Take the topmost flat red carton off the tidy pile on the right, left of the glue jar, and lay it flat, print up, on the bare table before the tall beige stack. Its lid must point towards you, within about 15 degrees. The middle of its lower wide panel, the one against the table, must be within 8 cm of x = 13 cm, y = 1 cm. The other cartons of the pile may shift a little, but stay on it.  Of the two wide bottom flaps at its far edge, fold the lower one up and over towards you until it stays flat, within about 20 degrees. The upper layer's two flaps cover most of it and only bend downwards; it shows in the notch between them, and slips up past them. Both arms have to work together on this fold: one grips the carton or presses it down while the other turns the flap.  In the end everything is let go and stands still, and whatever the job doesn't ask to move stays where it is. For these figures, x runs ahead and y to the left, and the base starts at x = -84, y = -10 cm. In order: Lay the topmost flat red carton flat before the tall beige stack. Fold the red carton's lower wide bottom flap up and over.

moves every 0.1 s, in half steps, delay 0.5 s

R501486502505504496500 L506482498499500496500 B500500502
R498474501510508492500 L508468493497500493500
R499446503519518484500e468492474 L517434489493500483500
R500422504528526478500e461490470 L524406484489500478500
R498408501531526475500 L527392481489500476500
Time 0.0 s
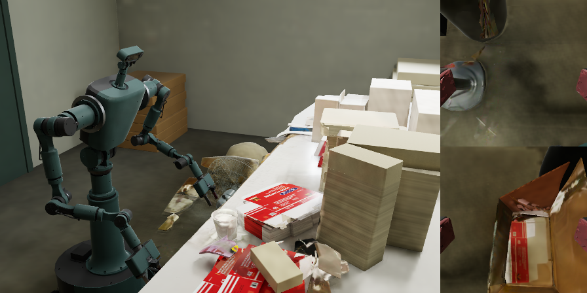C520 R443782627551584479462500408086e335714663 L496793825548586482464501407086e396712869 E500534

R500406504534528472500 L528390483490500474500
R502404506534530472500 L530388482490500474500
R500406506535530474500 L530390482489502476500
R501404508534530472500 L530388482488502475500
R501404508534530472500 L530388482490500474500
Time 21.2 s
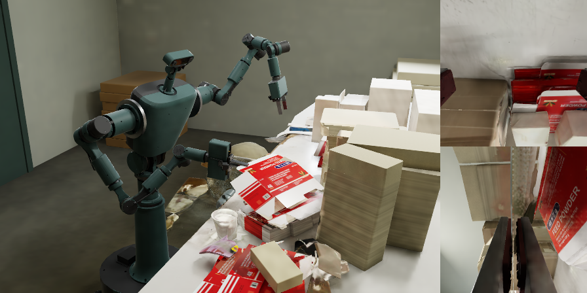C520 R532659643593507464494600505002e416706647 L579641762524597490536501593086e544571840 E500535

hold
hold
hold
hold
hold
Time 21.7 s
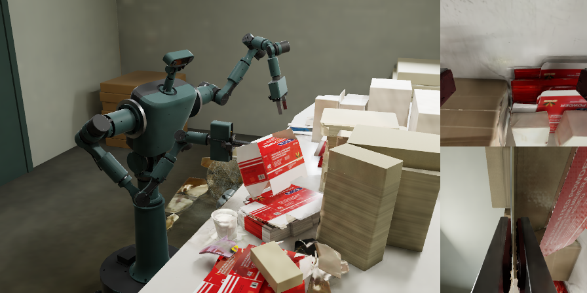C520 R534644649595502468498600502002e427701650 L579641762524597490536501593086e544571840 E500535

hold
hold
hold
hold
R505500518501496502498
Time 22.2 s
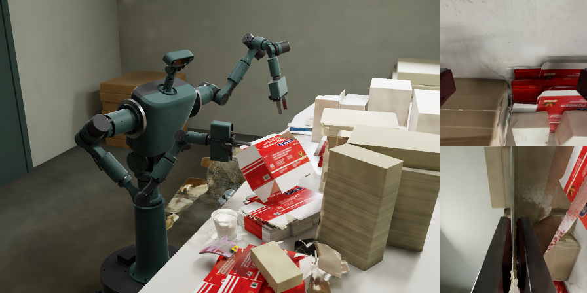C520 R534644649595502468498600502002e427701650 L579641762524597490536501593086e544571840 E500535

R511500536501494502498
R521500573500488500498
R528500604500480500498e509496555
R533500618500478500498e510494564
R534502623500478500498
R534500623500478500498
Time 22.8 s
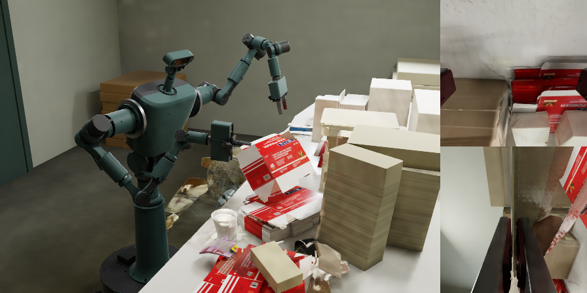C520 R535644652595503469497600503002e428701652 L579641762524597490536501593086e544571840 E500535

R534500623501478502498
R535510617501478502498e509486552
R535518610500478500498e501490550
R530544586500484500498
R525564565500492500498
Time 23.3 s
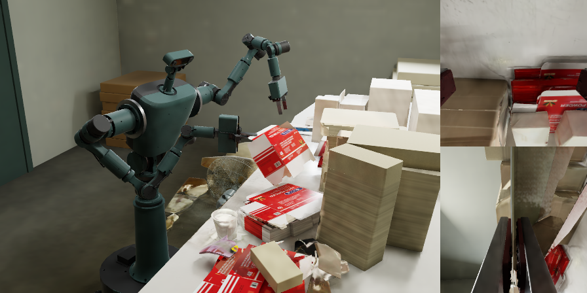C520 R543644681599503487497600501002e431698664 L579641762524597490536501593086e544571840 E500535

R520578554500494500498
R516588545500494500498
R493574539
R471562532
R463556535 L499506491
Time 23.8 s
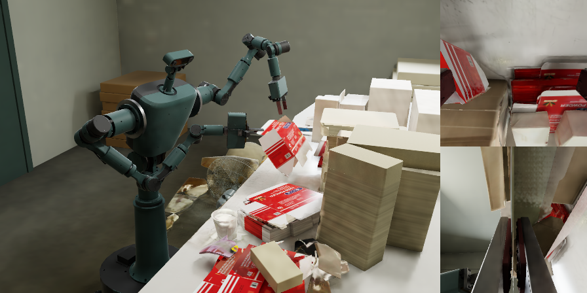C520 R552651709600503505497600501002e432696674 L579641762524597490536501593086e544571840 E500535

R463556538 L497512485
R466560538 L497526471
R467560537 L496536459
R472558536 L494542453
R478558535 L495546447
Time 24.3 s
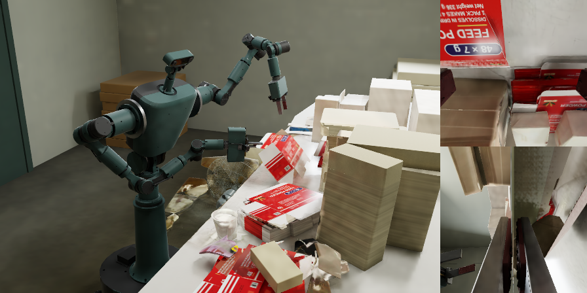C520 R552668720600503509497600500002e425700678 L579641762524597490536501593086e544571840 E500535

R483556531 L495546447503500501500
R488556528 L494546449
R491552523 L493546447
R494550516 L494546446
R495540511499500503499 L495544450
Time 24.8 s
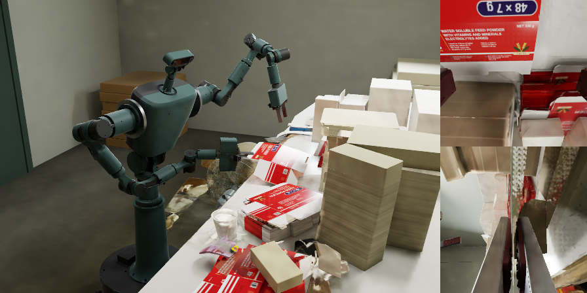C520 R543684730600503508497600501002e415704681 L578649753524597491535500593086e546570831 E500534

R497532507501500504499 L495542455
R498520504 L496530469
R499510503501500504499 L496520481
L498508489
hold
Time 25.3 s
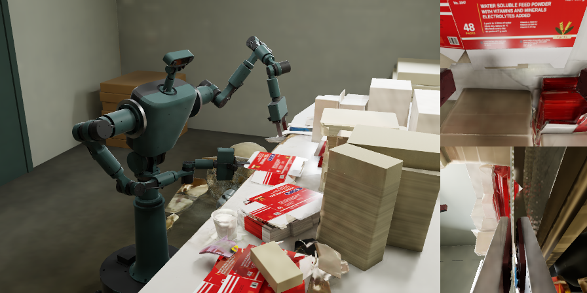C520 R539700738600504509496600501002e414704682 L577662738524597492535500594086e549571814 E500534

hold
hold
L511510495500498500492
L520520491500498500492
L540540484500498500473
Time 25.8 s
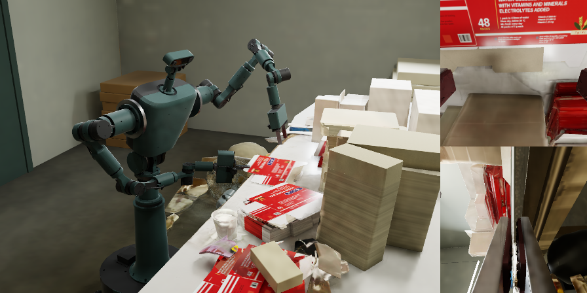C520 R539704738599507509493600502002e414704683 L576667731523597492536499593086e550573806 E500534

L559556476500498500475
L564566473501498502463
L567570471501498502471
L566572472500498500463
L564572473500498500473
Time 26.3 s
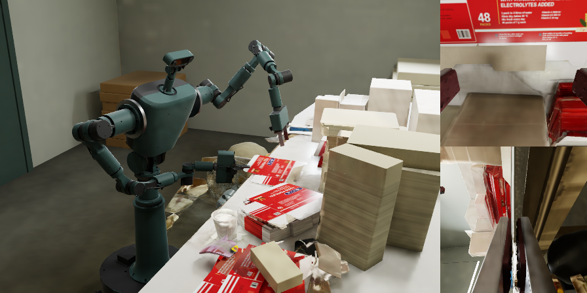C520 R539704738599507509493600502002e414704683 L578669730523597492535500594080e550574804 E500534

L544568482501498502481
L523564491501498502493
L515560494
L509558496
L494536502
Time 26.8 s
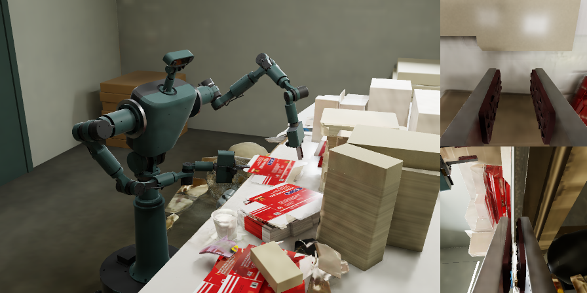C520 R539704738599507509493600502002e414704683 L598687722524597492533500595014e559590793 E500534

L483512507
L482494505
L483486504
L486480505
L486476505
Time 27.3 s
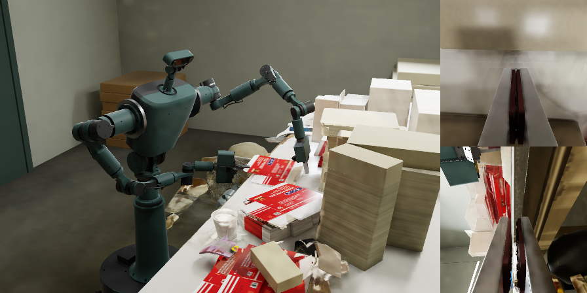C520 R539704738599507509493600502002e414704683 L604703719523597492531500595000e563601787 E500534

L486478505
L485478506
L474480508
L465482509
L462486512
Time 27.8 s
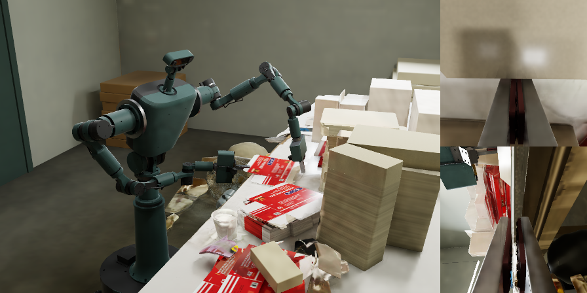C520 R539704738599507509493600502002e414704683 L600701721524597492532500595000e562597788 E500534

L460490513
L457498515
L453506516
L456520513
L466528511
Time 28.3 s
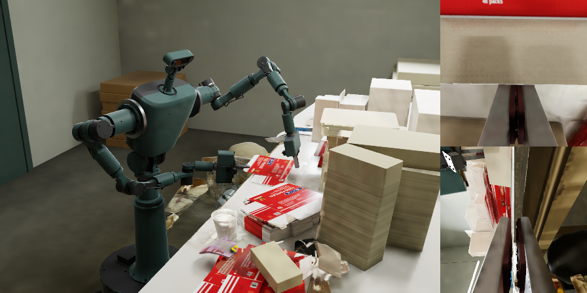C520 R539704738599507509493600502002e414704683 L592696723523597493531500595000e559591791 E500534

L478530508
L488528504
L494518502
L497510499
L499504498
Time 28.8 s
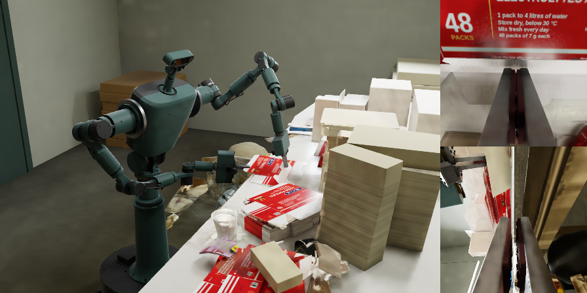C520 R539704738599507509493600502002e414704683 L580699727523597492531500595000e557586792 E500534

hold
hold
hold
R499500498500500500514 L500492500
R500498500500500500506 L500484500
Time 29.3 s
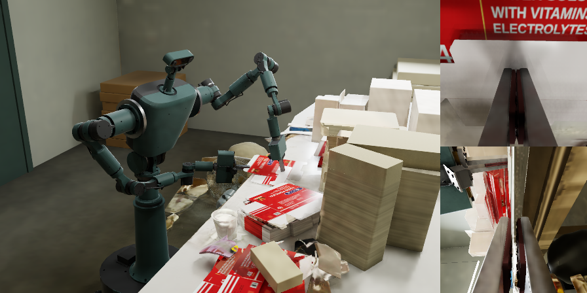C520 R539704738599507509493600502002e414704683 L578703728523597492532500595000e556587790 E500534

R500498500502500499508 L498466501500502500514
R500498500502500499509 L496450501500502500506
R476496497 L483428504499500498520
R449498494 L471412510499500498521
R439496493 L466406511500500500537
R438490492 L465408509500500500526
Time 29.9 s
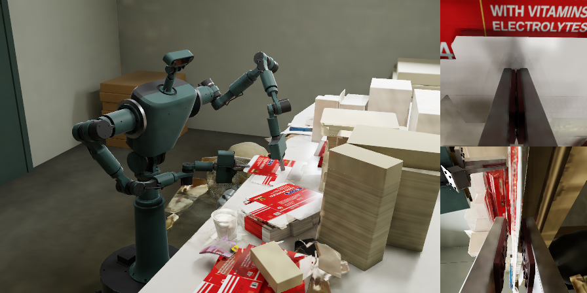C520 R539704738599507509493600502011e413704683 L578701728523597492532500595004e555585791 E500534

R455490495 L466412511499500498536
R472492498 L469414512499500498524
R486498497 L477438506500500500519
L485462503500500500509
L494484502
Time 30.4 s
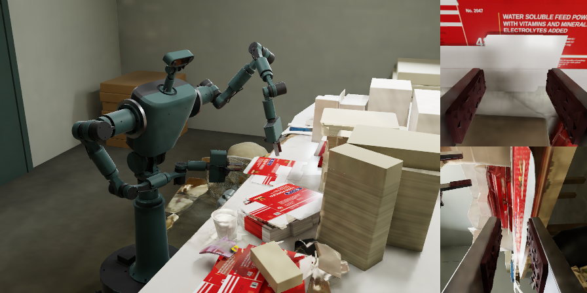C520 R531703737599507509493600502017e406707681 L572683730523597493532500595042e550576799 E500534

L500496500
hold
hold
hold
hold
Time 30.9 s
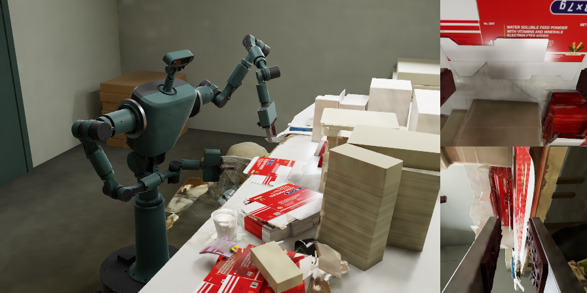C520 R524701737599507509493600502017e400709680 L565665733524597492532500595086e544568806 E500534

hold
hold
hold
hold
hold
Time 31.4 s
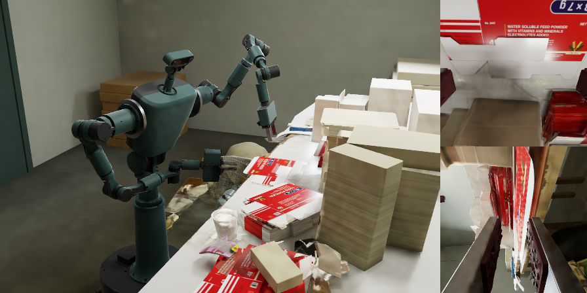C520 R524701737599507509493600502017e400709680 L565664733524597492532500595086e543568807 E500534

hold
hold
hold
hold
hold
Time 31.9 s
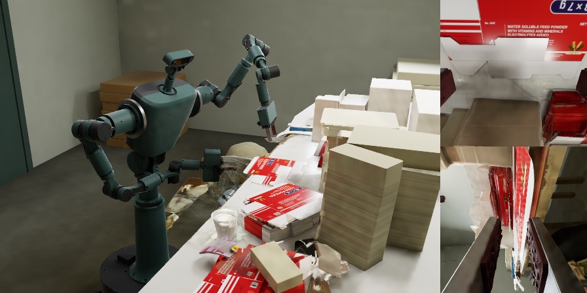C520 R524701737599507509493600502017e400709680 L565664733524597492532500595086e543568807 E500534

done
